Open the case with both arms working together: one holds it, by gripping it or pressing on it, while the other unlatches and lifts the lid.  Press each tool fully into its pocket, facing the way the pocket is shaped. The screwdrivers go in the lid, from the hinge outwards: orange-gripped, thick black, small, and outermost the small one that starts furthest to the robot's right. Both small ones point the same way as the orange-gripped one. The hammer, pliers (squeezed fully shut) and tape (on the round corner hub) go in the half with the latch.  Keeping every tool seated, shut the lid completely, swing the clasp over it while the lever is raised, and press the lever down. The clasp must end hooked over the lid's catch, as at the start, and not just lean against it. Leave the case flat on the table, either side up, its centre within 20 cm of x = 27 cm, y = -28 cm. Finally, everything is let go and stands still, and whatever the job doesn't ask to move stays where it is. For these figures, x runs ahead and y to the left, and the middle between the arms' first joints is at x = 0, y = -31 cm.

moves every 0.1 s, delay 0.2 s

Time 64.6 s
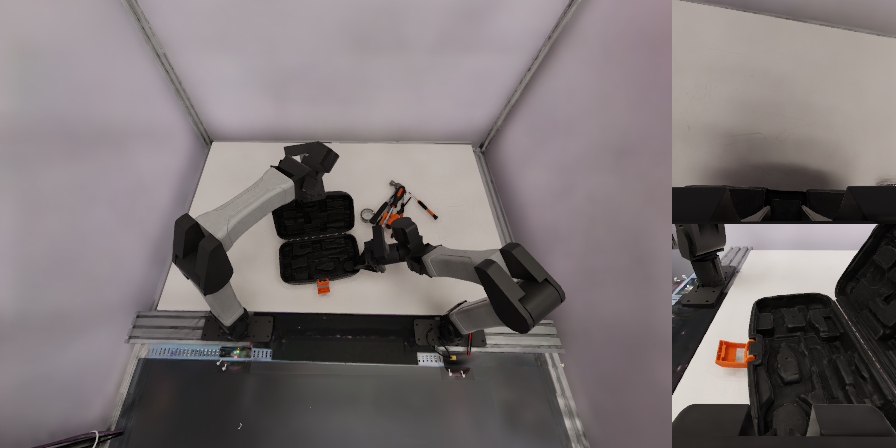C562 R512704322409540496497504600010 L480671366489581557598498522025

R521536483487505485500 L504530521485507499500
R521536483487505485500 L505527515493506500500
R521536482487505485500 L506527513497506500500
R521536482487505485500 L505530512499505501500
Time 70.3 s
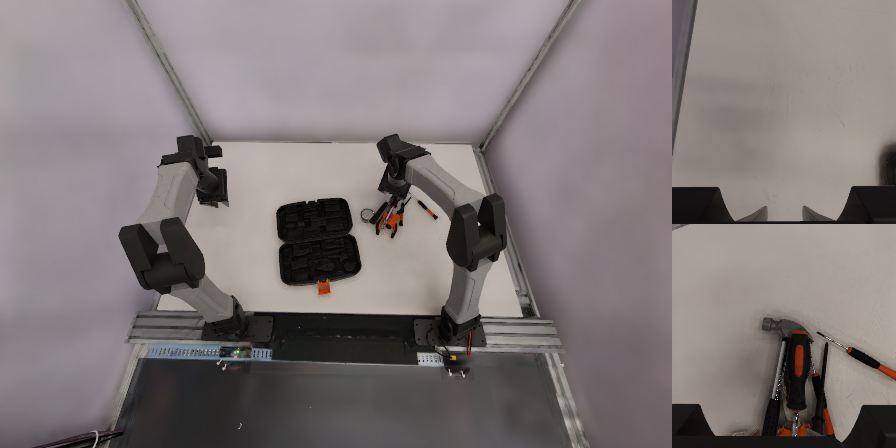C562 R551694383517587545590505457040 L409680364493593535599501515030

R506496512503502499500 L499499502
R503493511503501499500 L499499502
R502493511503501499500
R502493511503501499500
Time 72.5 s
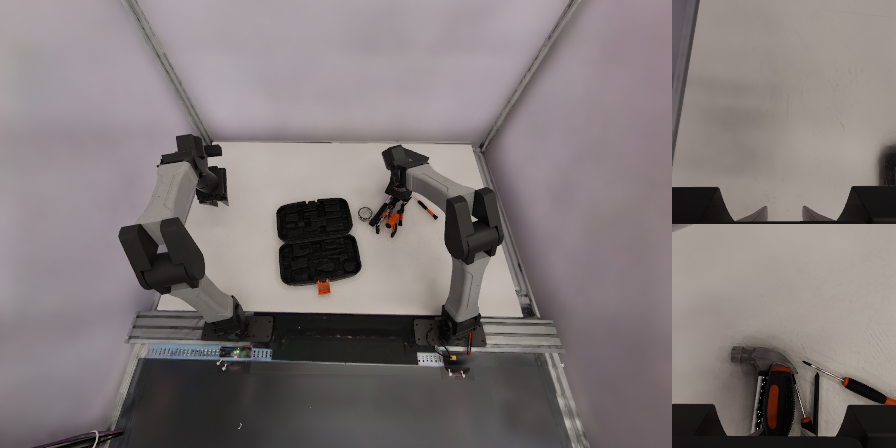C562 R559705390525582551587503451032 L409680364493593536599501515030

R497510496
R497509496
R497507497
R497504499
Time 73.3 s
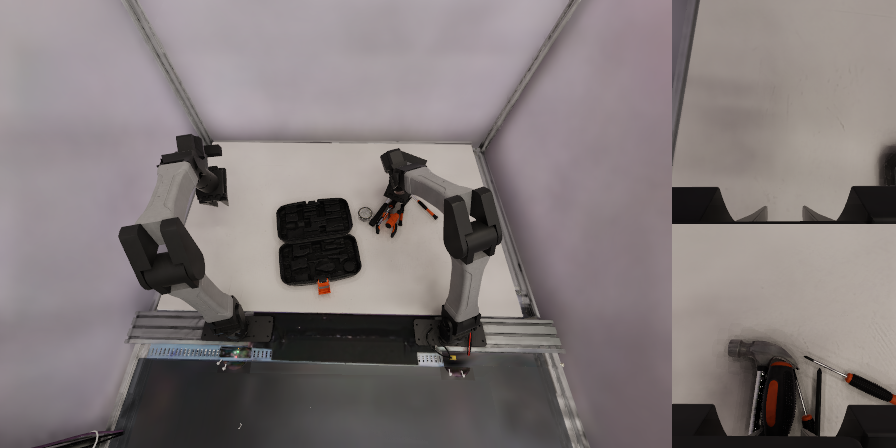C562 R558708389525582551588503452032 L409680364493593536599501515030

hold
R500502495496501501500
R500503492494502502500
R500504489491503503500
R499502489491503504500
R497498496493504505500
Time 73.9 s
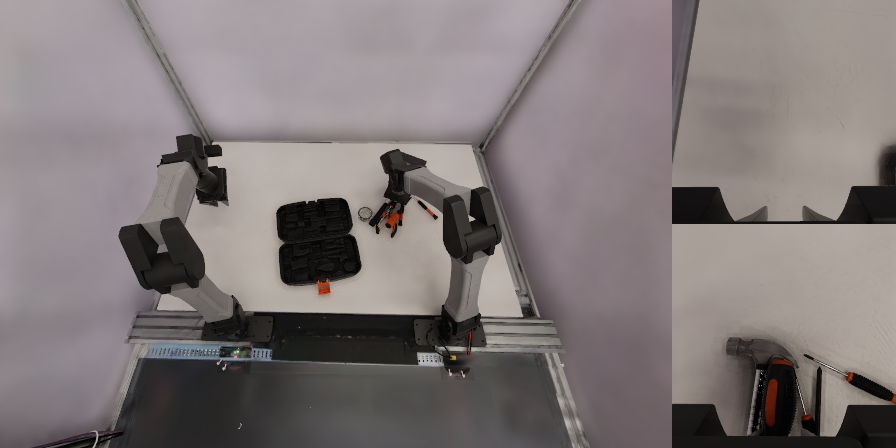C562 R558709388526583549588501452032 L409680364493593536599501515030

R496494503495504506500
R496493507496505507500
R497493505497504507500
R497493502498504506500
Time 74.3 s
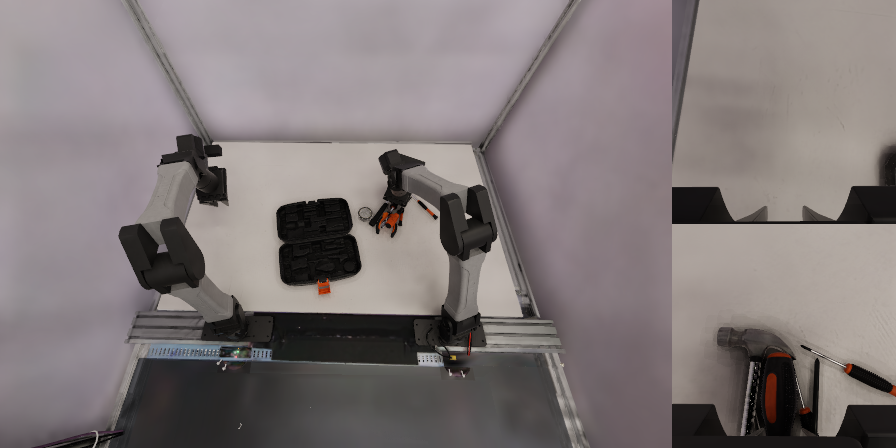C562 R558711387526586544587498451032 L409680364493593536599501515030

R499493500499503505500
R499492501499503505500
R499492502499503505500
R499492502500503505500
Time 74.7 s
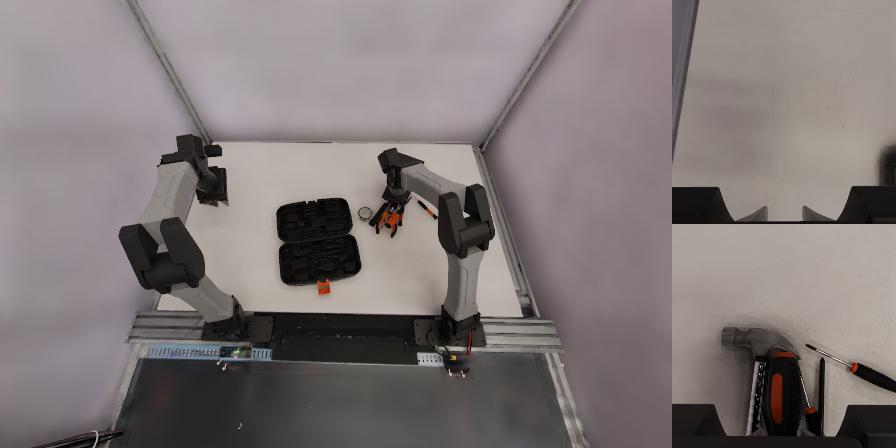C562 R557711387525587543587499451032 L409680364493593536599501515030

R500493503500503504500
R500495502500502503500
R499496501
R499498501
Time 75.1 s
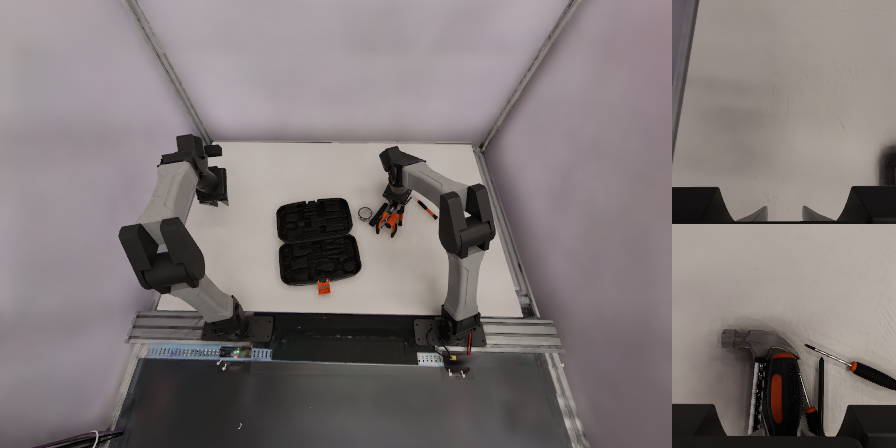C562 R557710387523588541586501449032 L409680364493593536599501515030

hold
hold
hold
hold
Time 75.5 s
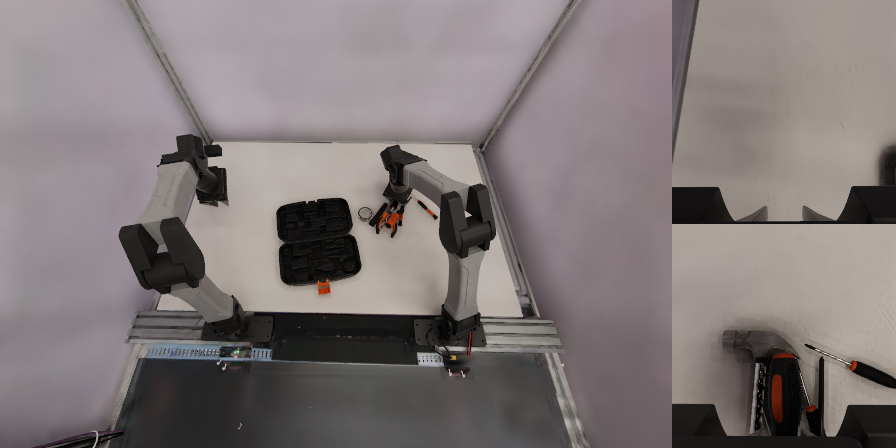C562 R557709387522588541585502448032 L409680364493593536599501515030

R503500493497500498468
R505502485494500497468
R506483483493500497481
R506464483492500497482
R501445493497497499482
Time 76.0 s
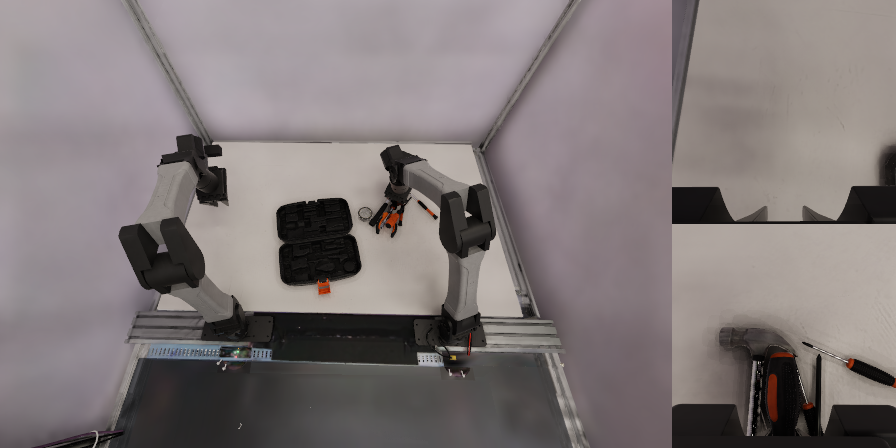C562 R557709386523589539585500448019 L409680364493593536599501515030

R496434505502494501490
R484442504503483503490
R475450499502473503490
R463471486497461503490
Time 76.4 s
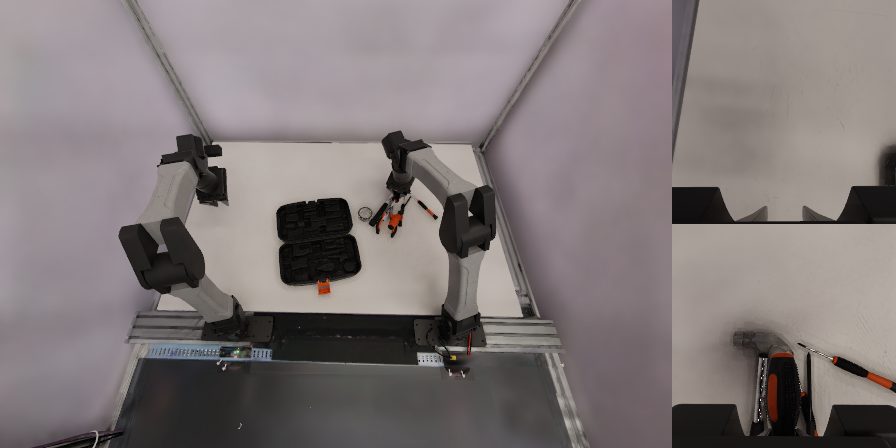C562 R556695387522590538586500450019 L409680364493593536599501515030

R453482477495452502490
R442487473495445503490
R438487474497442504490
R438487479499442505490
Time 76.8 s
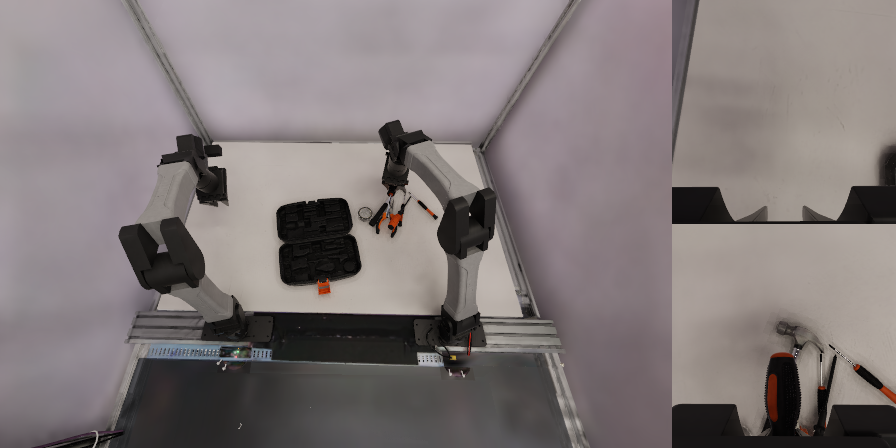C562 R546689385507592539598502480019 L409680364493593536599501515030

R439487484501442505490
R437490489504443506490
R435498491506443506490
R437507484506443506490
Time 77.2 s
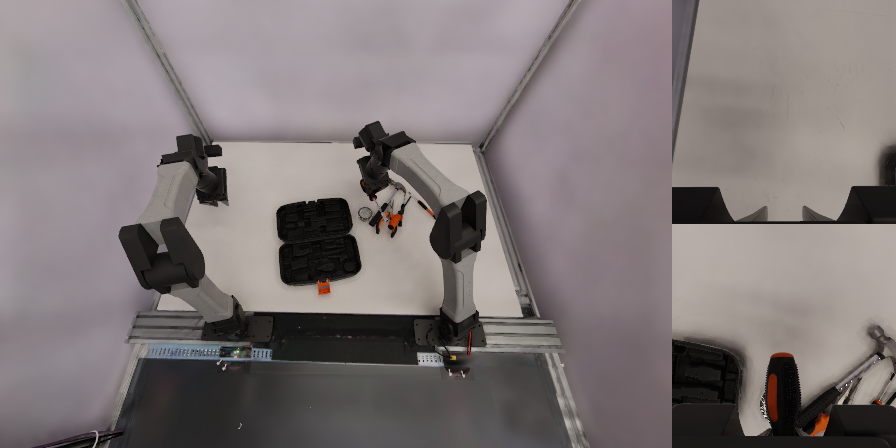C562 R526685379481592534594507533019 L409680364493593536599501515030

R439509479507443507490
R439506479509444509490
R437503481512444511490
R437503484513445513490
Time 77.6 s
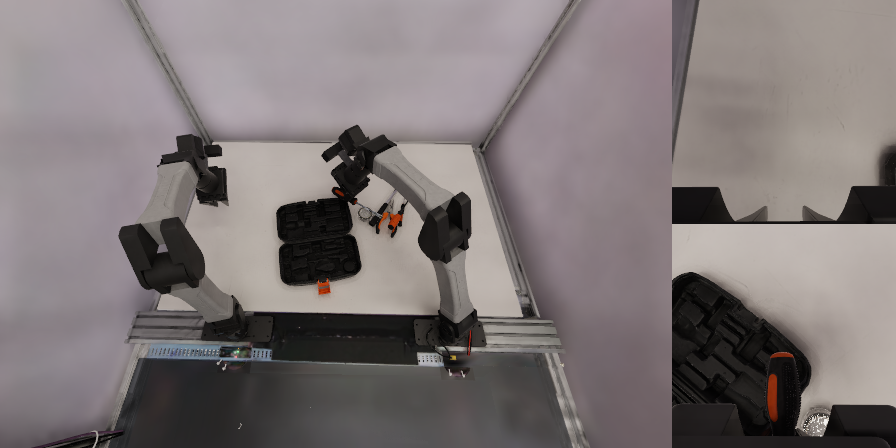C562 R508686372461590520564511576019 L409680364493593536599501515030

R437502485513445513490
R435502494514453514490
R435502500515461514490
R448514496510474510490
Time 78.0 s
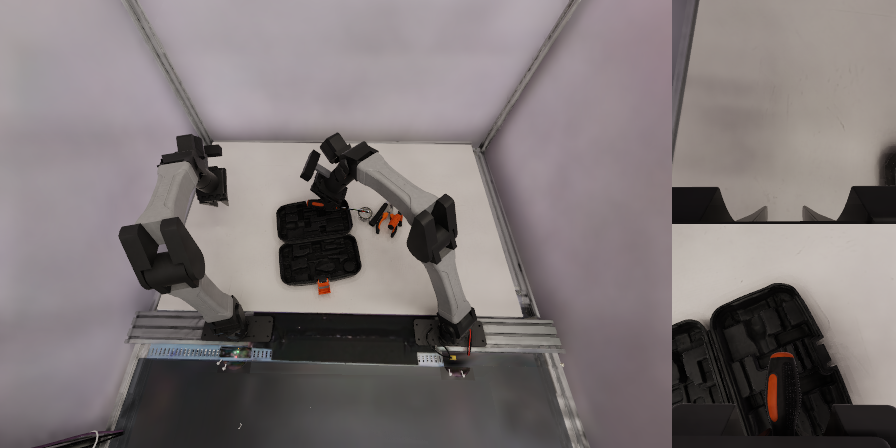C562 R490687366445584503517508598019 L409680364493593536599501515030

R459524493507484506490
R470534488503490502490
R475542487500493499490
R482536489500495499490
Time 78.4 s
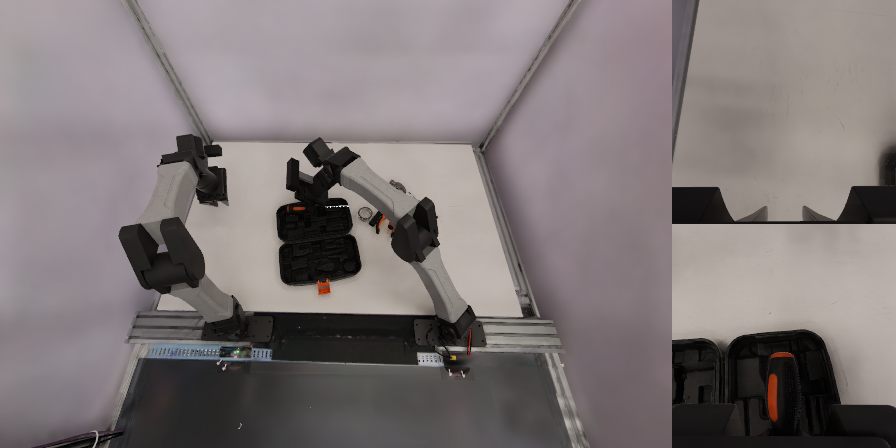C562 R476690364439579495493501600019 L409680364493593536599501515030

R487527494500496499490
R491515497
R491508501503498502490
R491505501503498502490
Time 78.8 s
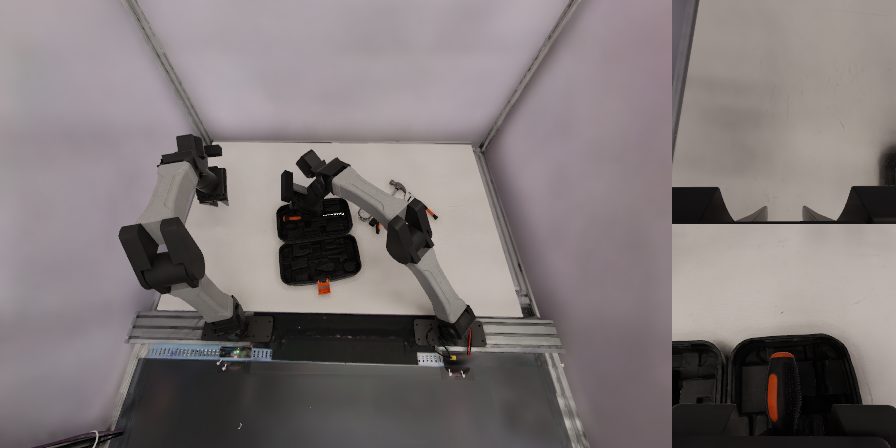C562 R472698361441580491490504599019 L409680364493593536599501515030

R492505500503498502490
R494505498
R496506497
R497502498
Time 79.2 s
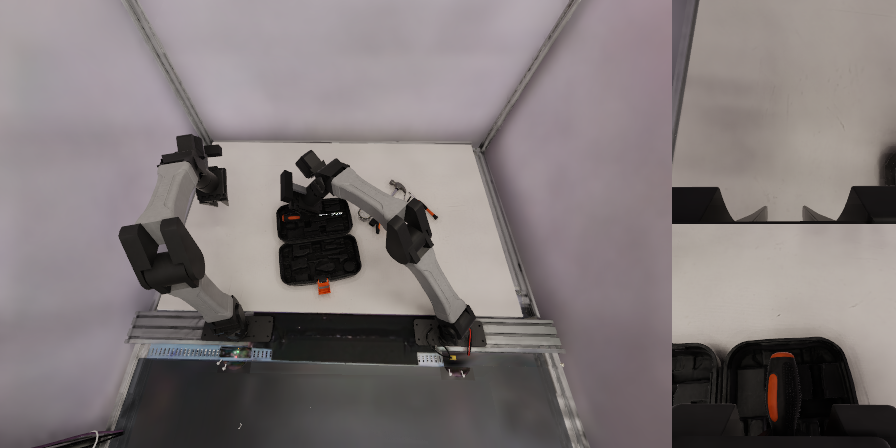C562 R471699361440579492489502599019 L409680364493593536599501515030

R498499500
R500498502
R502499501
R502499501
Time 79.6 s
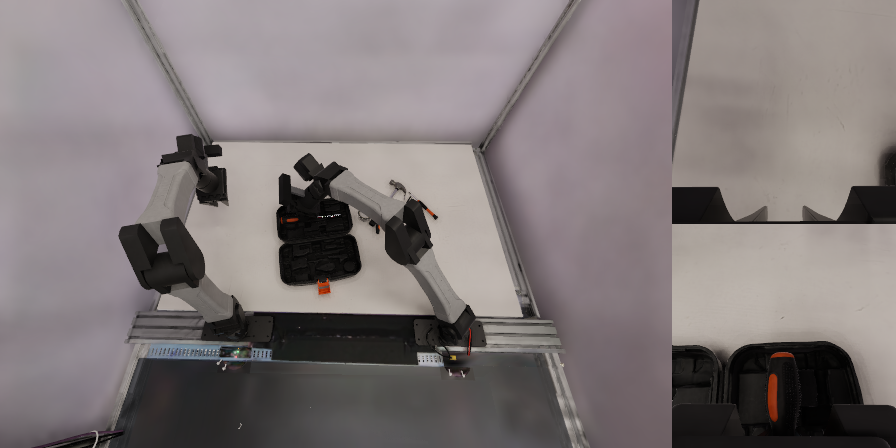C562 R470700360439579492488501599019 L409680364493593536599501515030

R502499501
R502499501
R502499501
R502499501
R502499501
R502499501
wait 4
R497503501502499499490
R494506501503497499490
R493507502504497499490
R492510501504497499490
R491512501503497498490
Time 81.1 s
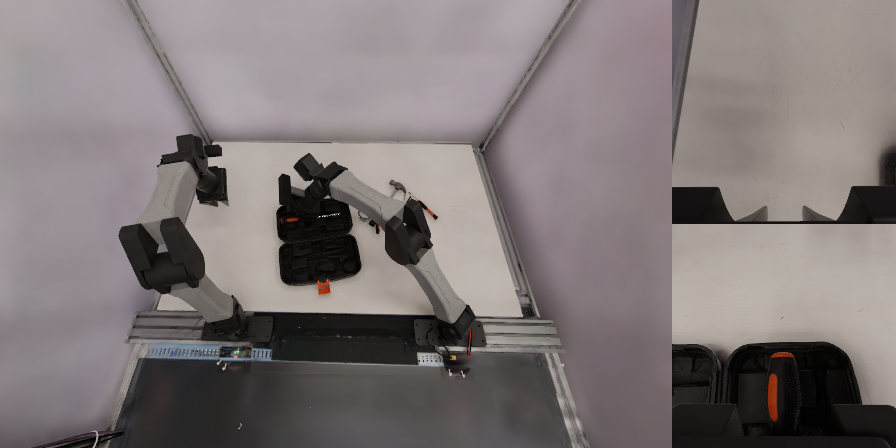C562 R470700361439579492487500599019 L409680364493593536599501515030

R490513500503498498490
R491515500502498498490
R493514499
R494511500
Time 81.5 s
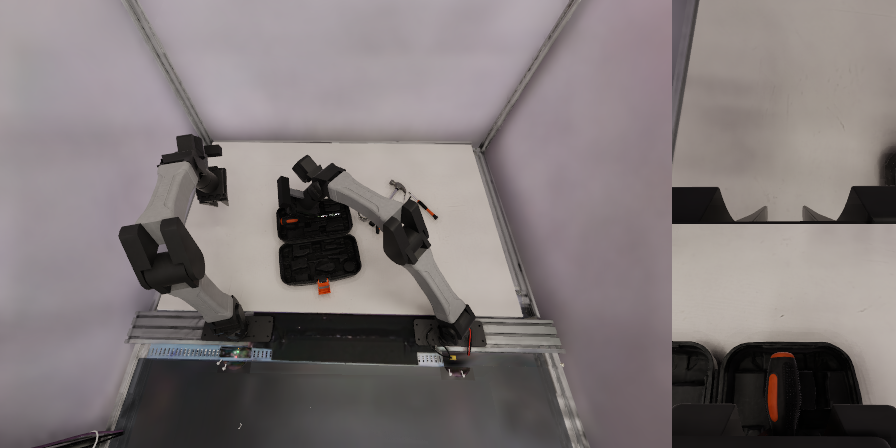C562 R469702361441580492485498599019 L409680364493593536599501515030

R494509500
R494509500
R494509500
R494509500
R494509500
R495509500
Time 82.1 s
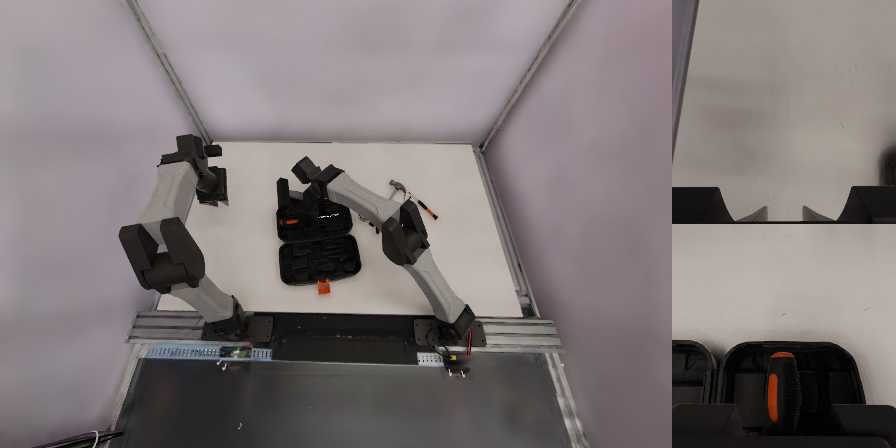C562 R469703361441581492484498599019 L409680364493593536599501515030

R496507499
R498503500
hold
hold
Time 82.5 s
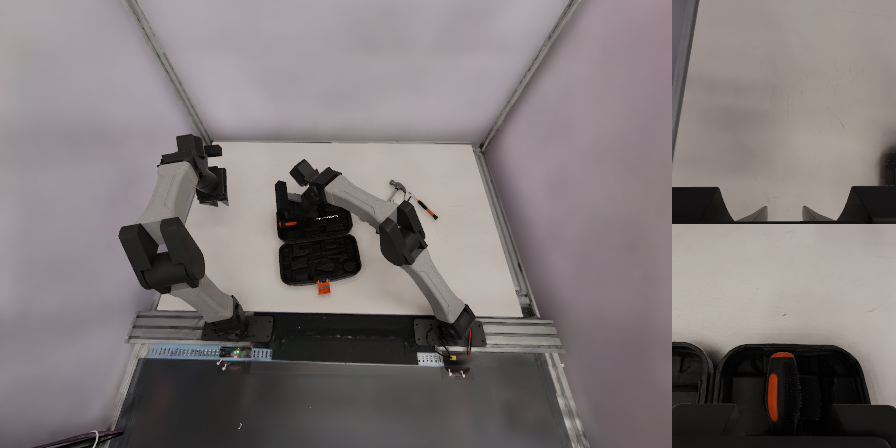C562 R468706361442581492483497599019 L409680364493593536599501515030

hold
R501505500499500499490
R502511499498500498490
R502516499497500497490
R503519498497501497490
R506523497496501495490
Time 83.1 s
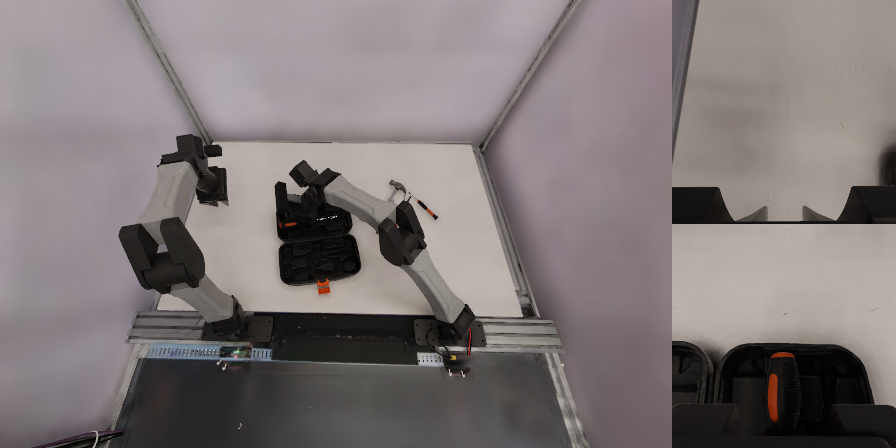C562 R468707361442581492483498599018 L409680364493593536599501515030

R509528495495501493490
R511531494494501492490
R512534493494501491490
R514536492493501491490
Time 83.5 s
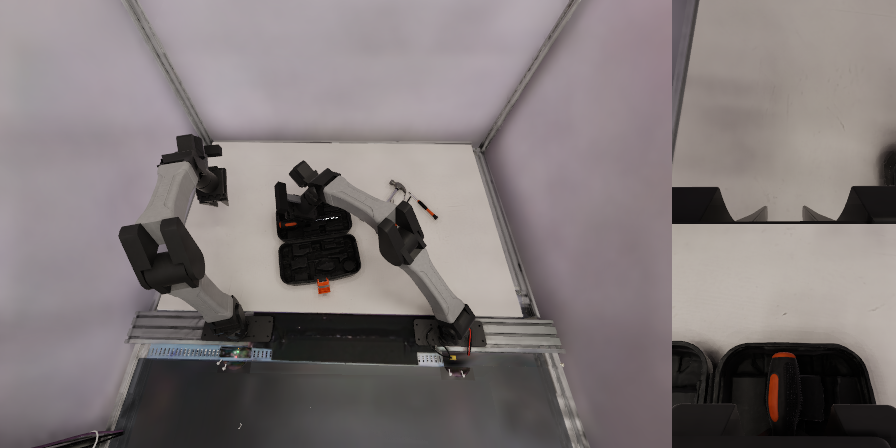C562 R467707361442581492483498599018 L409680364493593536599501515030

R516538491493501490490
R517537490493501490490
R518538489492501489490
R519540489492501488490
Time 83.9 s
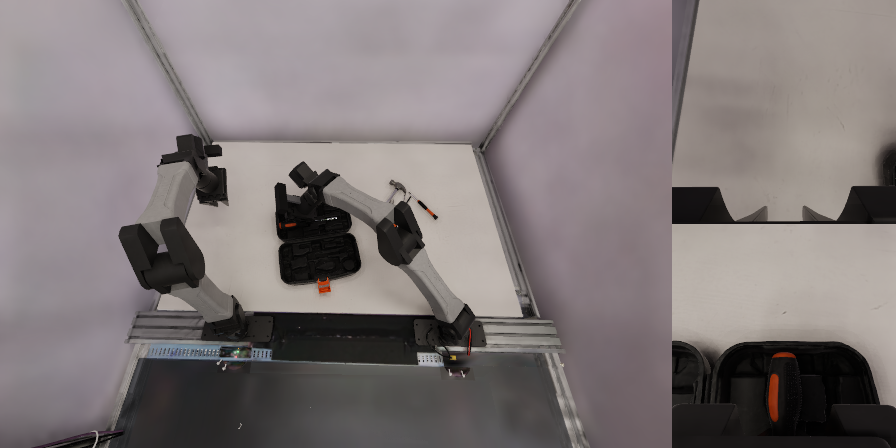C562 R467708361442581492483498599018 L409680364493593536599501515030

R519540489492501488490
R519540489492501488490
R519539489492501489490
R519540489492501489490
R519540489492501489490
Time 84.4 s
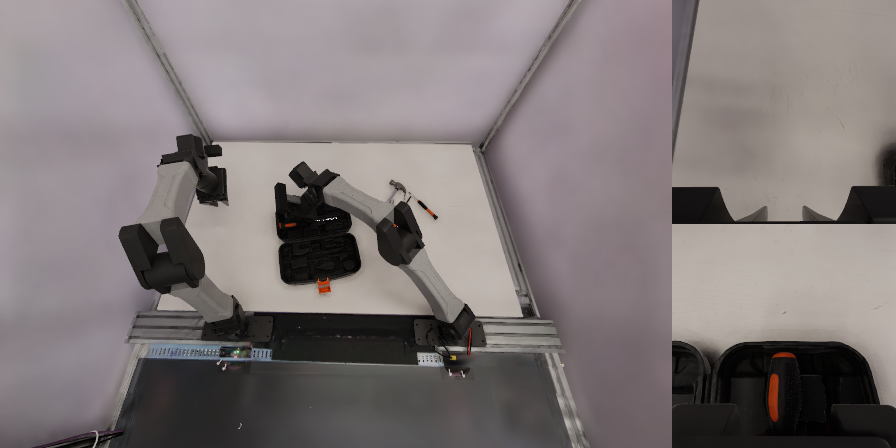C562 R467708361442581491483499599018 L409680364493593536599501515030

R519540489492501489490
R519540489492501489490
R519540488492501489490
R510520494496501494490
R500501499500500500490
R502502497499500499514
R504504496498500498513
R506484495499500499513
R509463492500500500500
R507443496501504502500
R503422502503508506500
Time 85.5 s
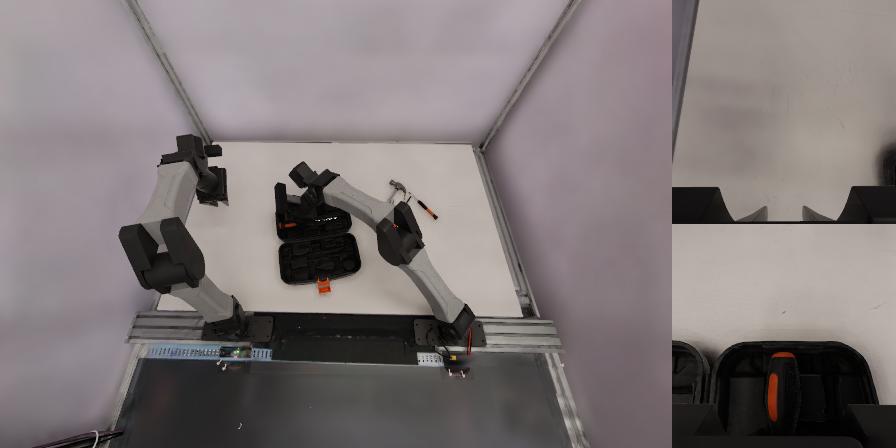C562 R467709361443582492483499599031 L409680364493593536599501515030

R510416506502519505500
R523424505498528502500
R544447501490539496500
R558468500484546493500
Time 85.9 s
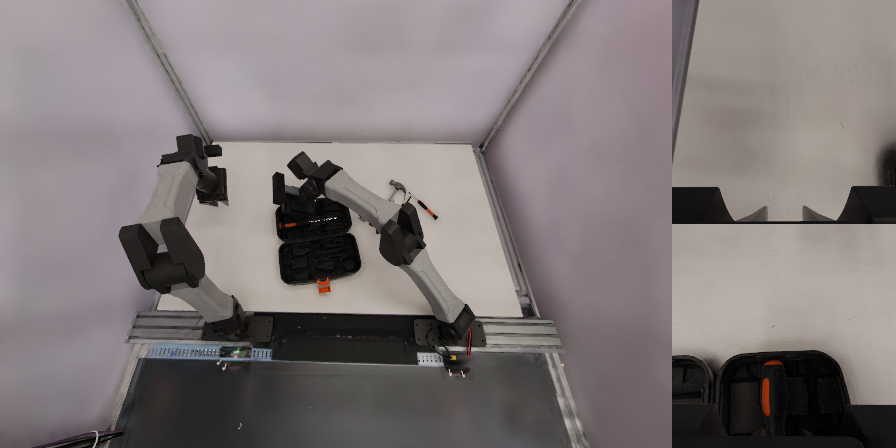C562 R467696363440580498491496600031 L409680364493593536599501515030

R568486497479551489500
R573494499477554488500
R571494501478556488500
R569492497478555488500
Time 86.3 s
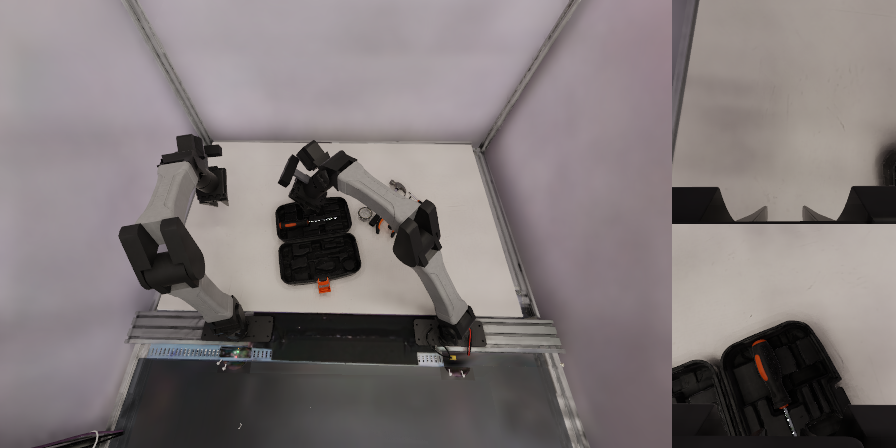C562 R479688364446584510529507595031 L409680364493593536599501515030

R565486501482556491500
R563484505486556492500
R565483503489557493500
R566484500491557494500
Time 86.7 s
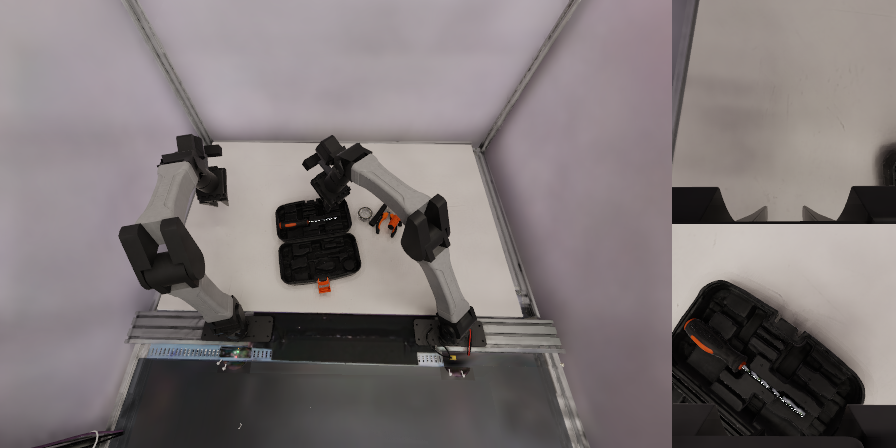C562 R497692369463591517573517566031 L409680364493593536599501515030

R568486495492558493500
R567486494493558493500
R566486495494558493500
R566487495494558493500
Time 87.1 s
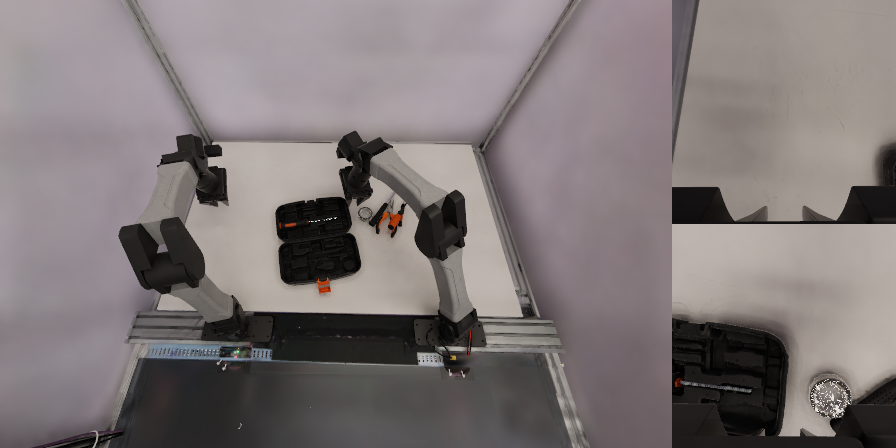C562 R516692372482596524597514517031 L409680364493593536599501515030

R562489500496551494500
R557490505498545496500
R553496505500532497500
R552501504501522498500
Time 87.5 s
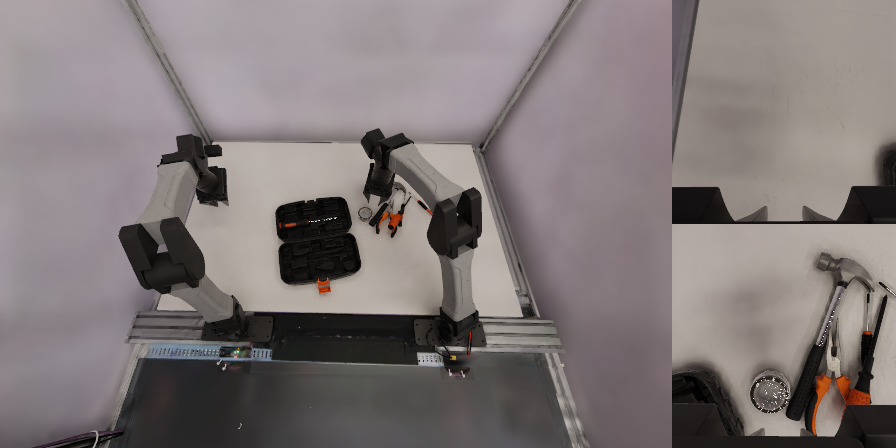C562 R535693375501597523594507466031 L409680364493593536599501515030

R550508495499514498500
R547510493499511499500
R532501495501507500500
R517492499503504500500
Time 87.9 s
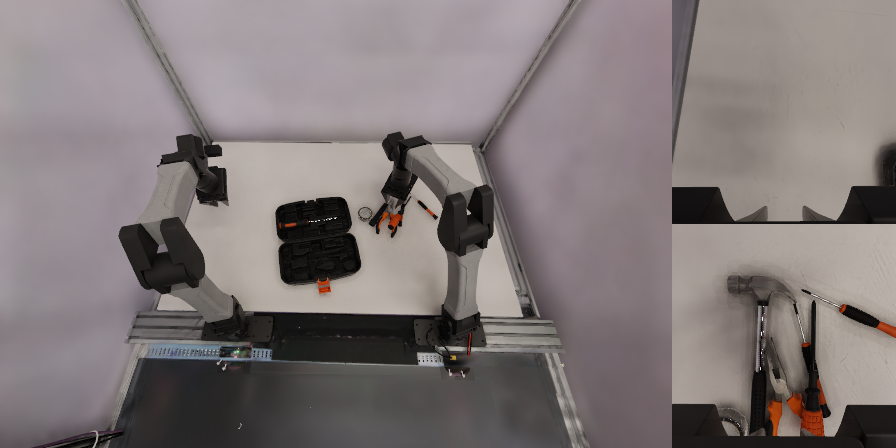C562 R552699375510598517584501446031 L409680364493593536599501515030

R506484503505501501500
R502483502505500501500
R502483500504500501500
R502483499504501501500
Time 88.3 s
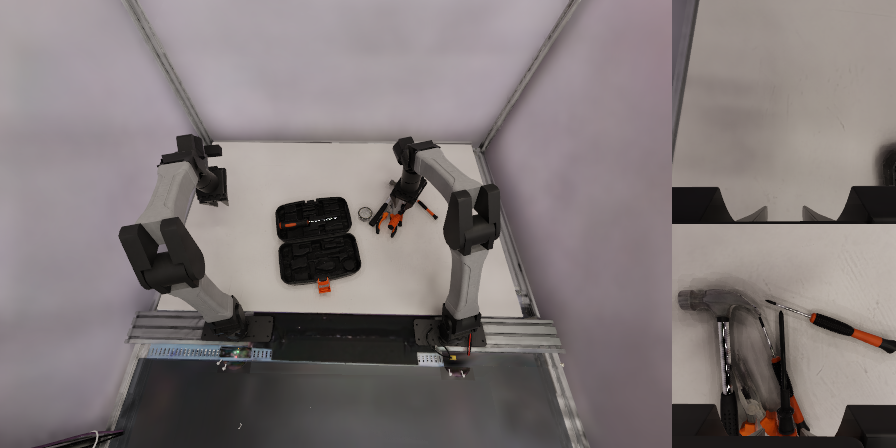C562 R558702374512598515581499442031 L409680364493593536599501515030

R502485499503501501500
R502491498
R502499497
R502503497
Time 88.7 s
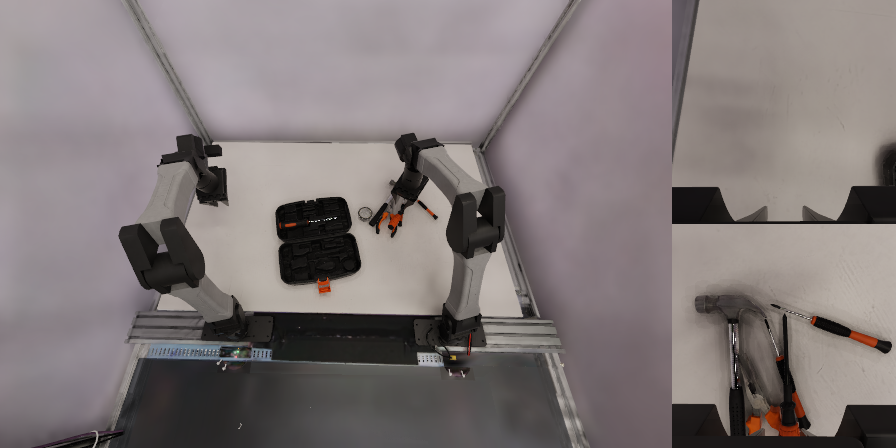C562 R558698375511598519581503442031 L409680364493593536599501515030

R502504497
R501504496
R501504496
R501504497
R501502498
R500502498
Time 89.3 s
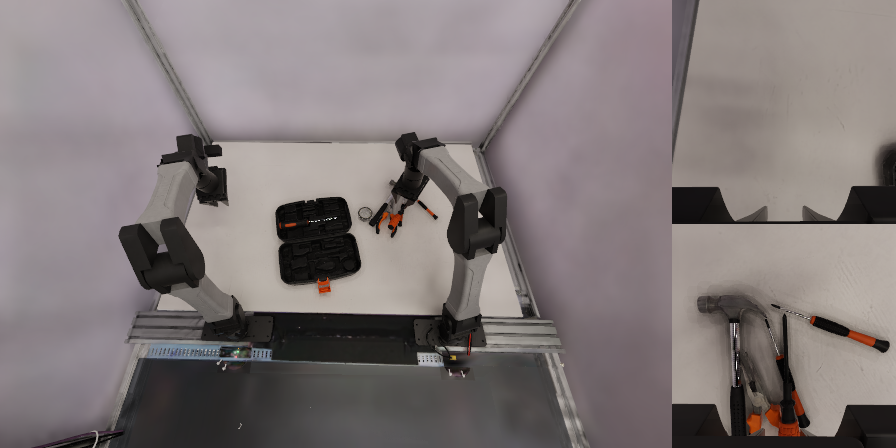C562 R558697375510597520581503442031 L409680364493593536599501515030

R500502498
R500502499
R500502499
hold
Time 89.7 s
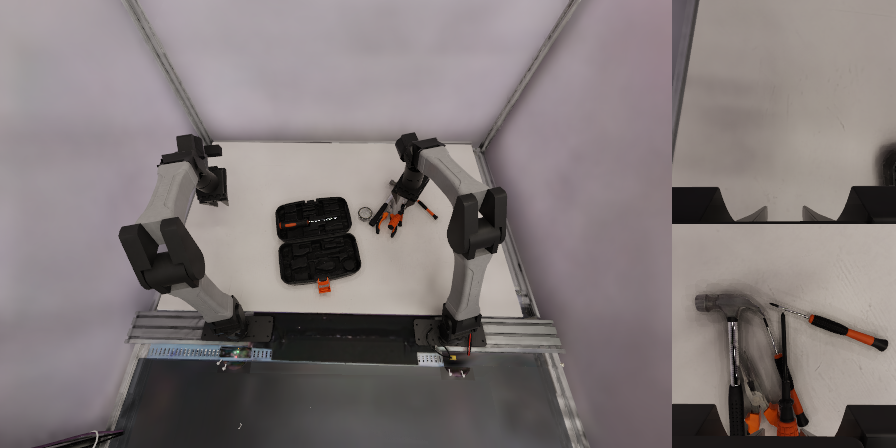C562 R558697374511598519581502442031 L409680364493593536599501515030

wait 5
R503505510504497501500
R507509520508495502500
R505508520508495502500
R506509518507496502500
R505510515505496503500
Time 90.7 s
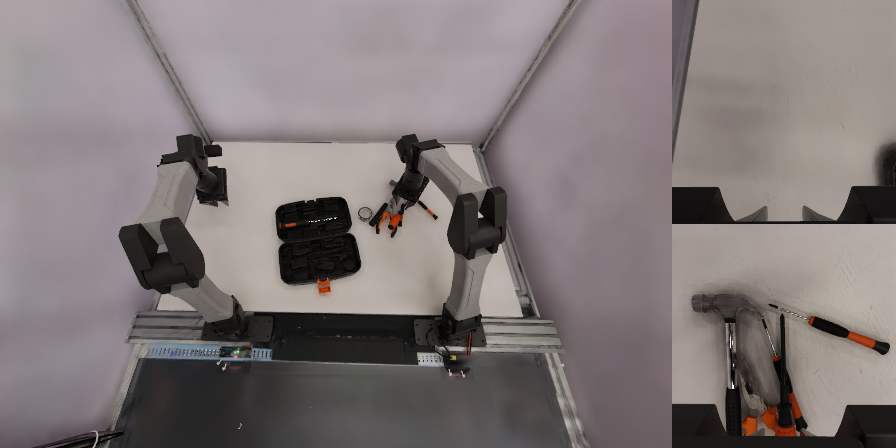C562 R559699375511598519582502443031 L409680364493593536599501515030

R503516510502497502500
R501517507500497502500
R499516507499497502500
R497515505499497502500
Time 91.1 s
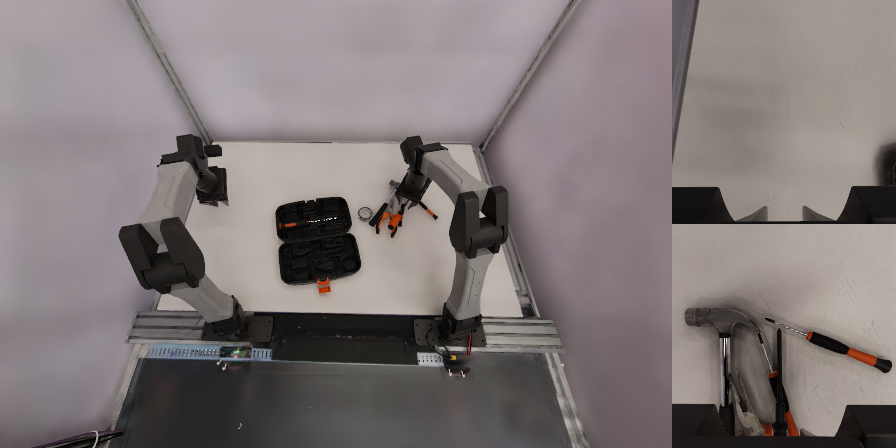C562 R562702377511597521583503444031 L409680364493593536599501515030

R497513504499498502500
R497511504
R496511504500498502500
R496513503499498502500
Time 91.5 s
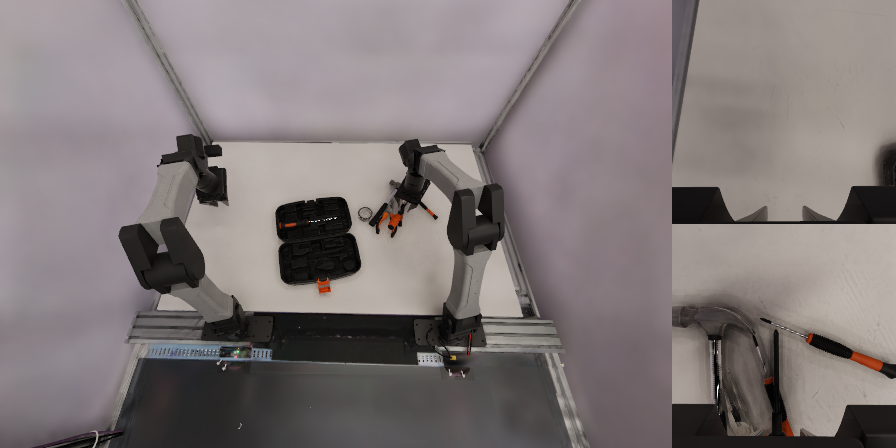C562 R562706377511598518583501444031 L409680364493593536599501515030

R496512503
R496509504
R495505505501498502500
R495504505502498502500
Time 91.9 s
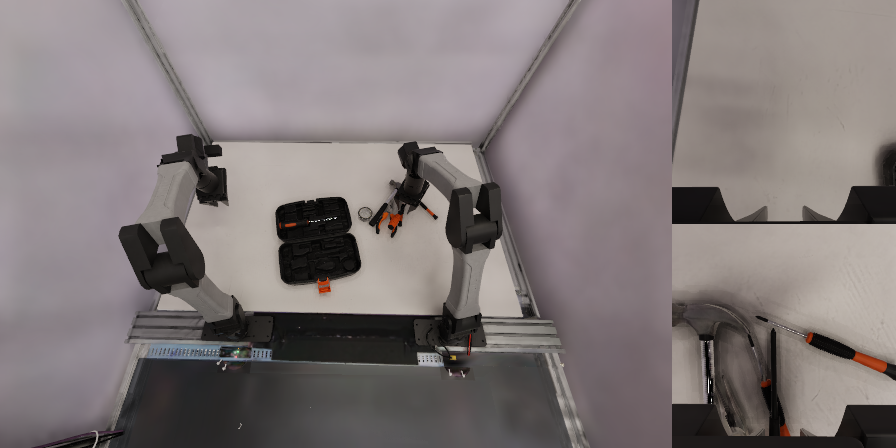C562 R562709376512598516583499444031 L409680364493593536599501515030

R495504505502498502500
R496504506502498502500
R497503505502499502500
R497503503
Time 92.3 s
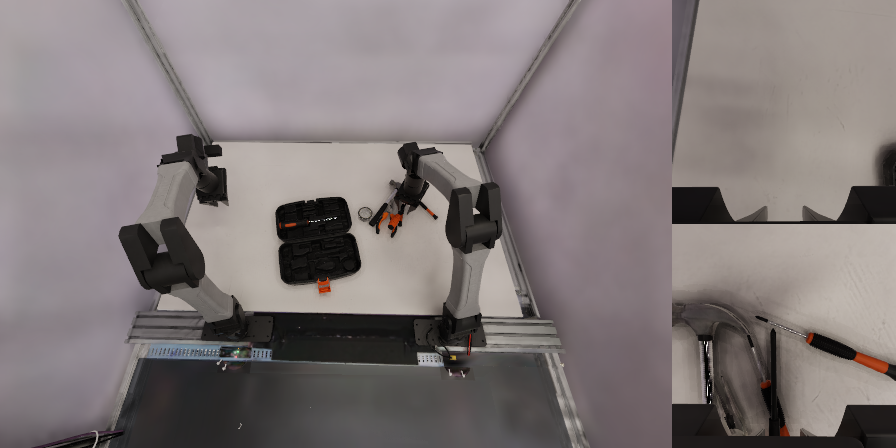C562 R562709376512598516583499445031 L409680364493593536599501515030

R498502501
hold
hold
hold
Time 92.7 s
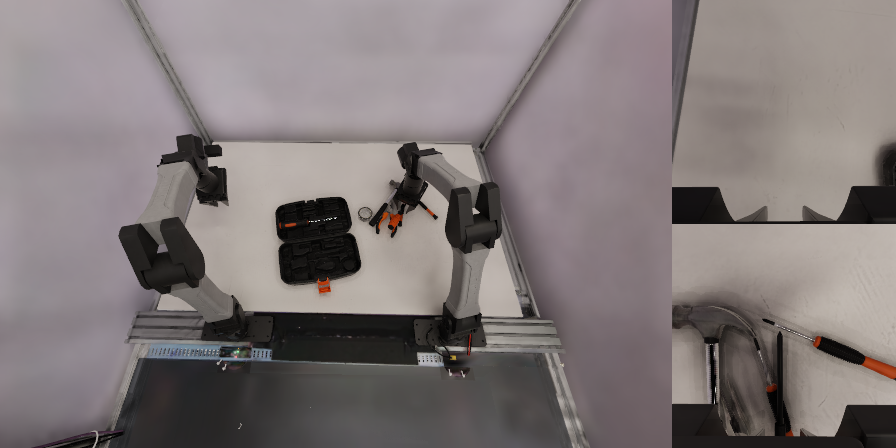C562 R562710377510598518584501445031 L409680364493593536599501515030

hold
hold
R502499491496500499469
R504499483492500498469
R504480481491500498483
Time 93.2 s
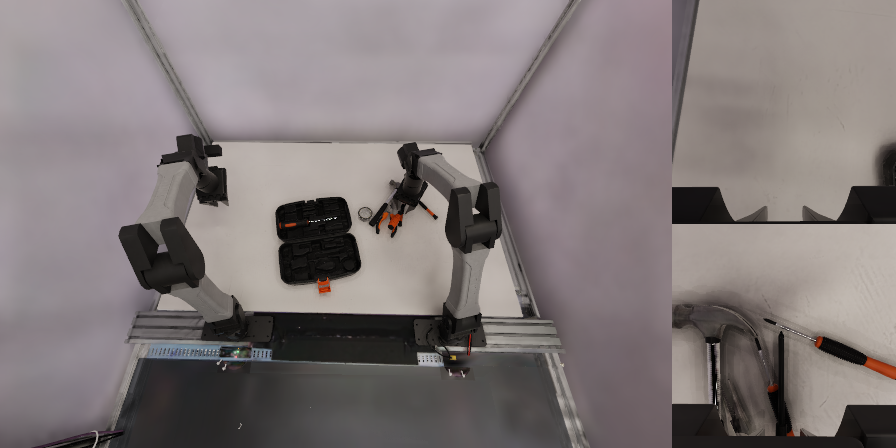C562 R561710377510598518584502445024 L409680364493593536599501515030

R505462480491500498492
R503444490495498499492
R501434501501497500492
R493438505503487501492
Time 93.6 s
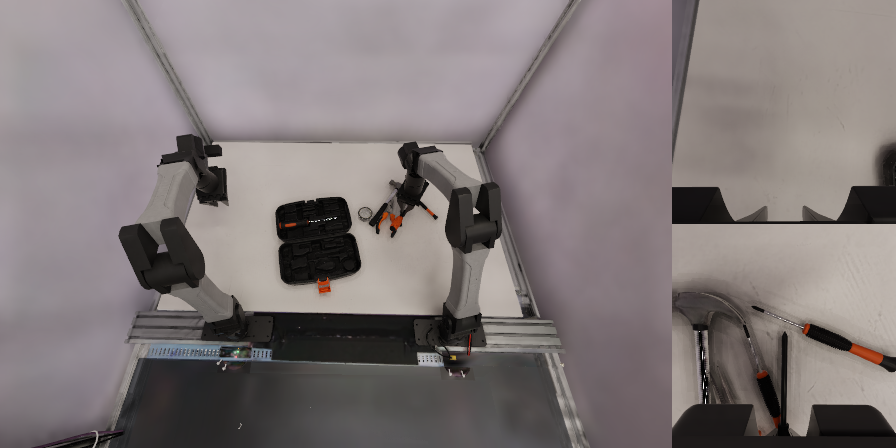C562 R562706374511599512584497446008 L409680364493593536599501515030

R487447501503479502492
R477466492500467502492
R466482484497458501492
R456492479496451501492
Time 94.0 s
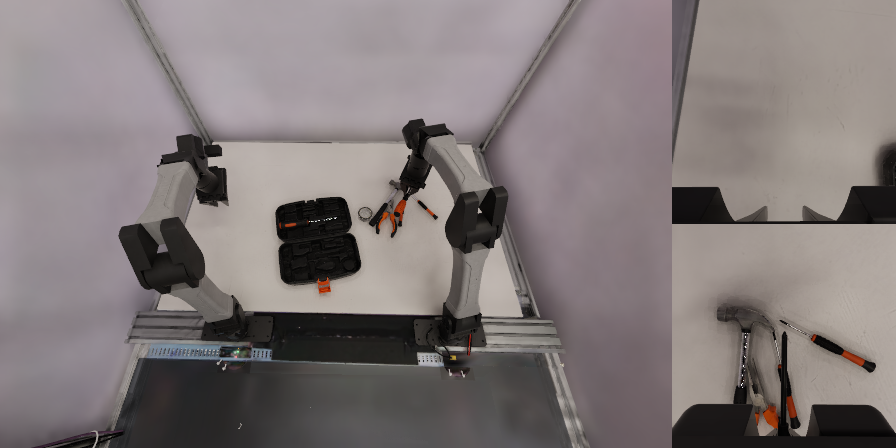C562 R560689379507598521590503455008 L409680364493593536599501515030

R452493480497448502492
R454493483499448503492
R456493486500449503492
R455492490501449504492
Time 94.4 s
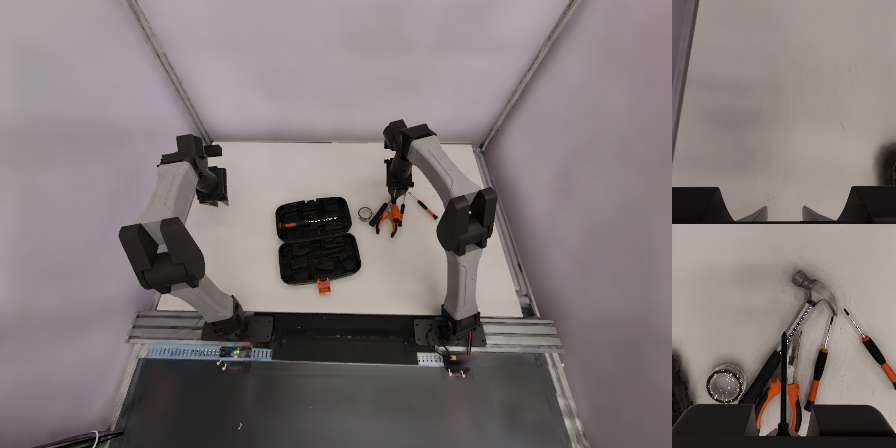C562 R546688374497598518600503501008 L409680364493593536599501515030

R452492494503448504492
R452493491504448505492
R454493487505448505492
R455493486506449505492
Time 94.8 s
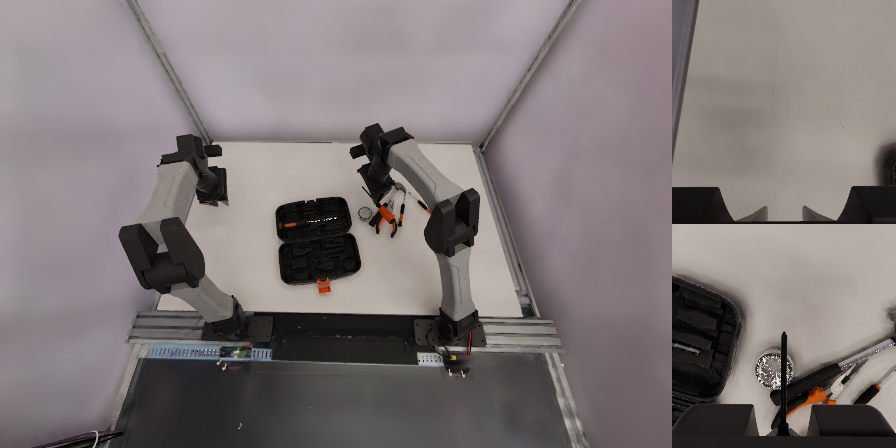C562 R531689371485598514587507549008 L409680364493593536599501515030

R453493488507449506492
R452493490508449507492
R451493491509449508492
R451493492509451508492
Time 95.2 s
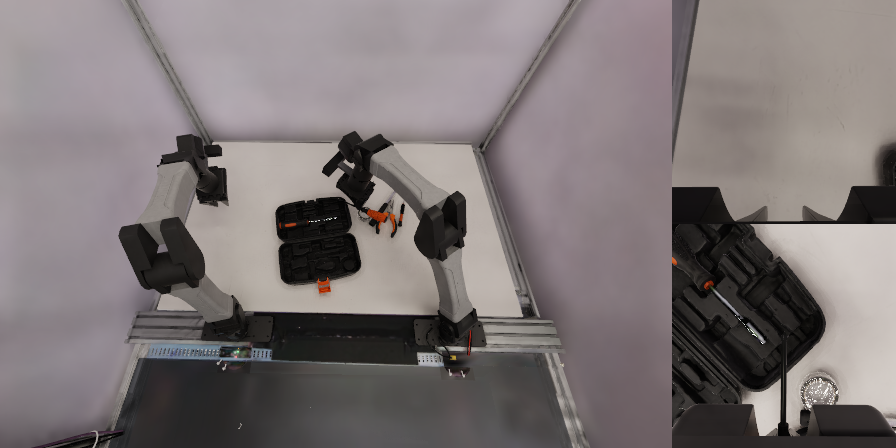C562 R517690365475597505551508586008 L409680364493593536599501515030

R450492493510453509492
R450496496510461509492
R453499496509470509492
R459508498507481507492
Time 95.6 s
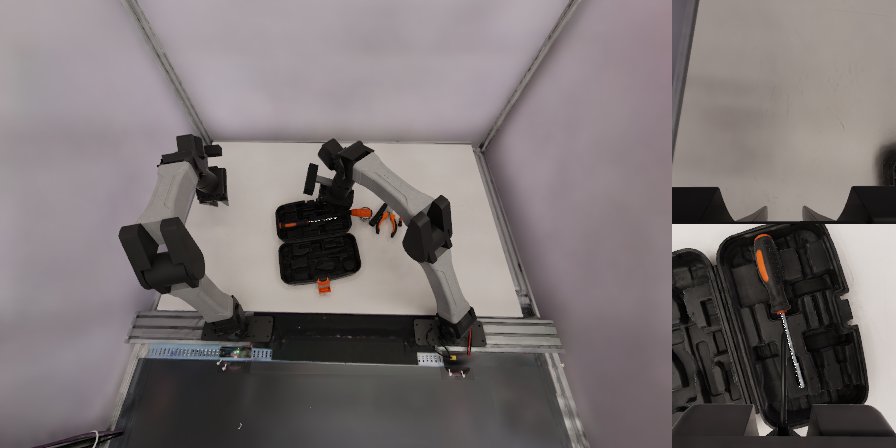C562 R502690361468595498505504600008 L409680364493593536599501515030

R464515500506489506492
R473521496503494503492
R480528491500497500492
R487522491
